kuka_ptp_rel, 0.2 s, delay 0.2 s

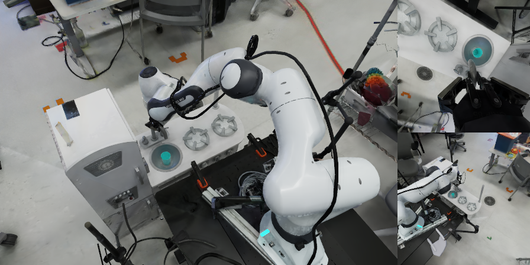R joints -16 78 38 -76 -56 132 12, 664 168 150, -4 0 -100, -47 88 2, 20. Camera -112 362 1240, 51 -26 -82, -45 -89 0

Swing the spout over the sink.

PTP_REL {A1 0.71, A2 -0.24, A3 -0.51, A4 -0.06, A5 0.70, A6 0.36, A7 5.19}
GRIP(0.3)
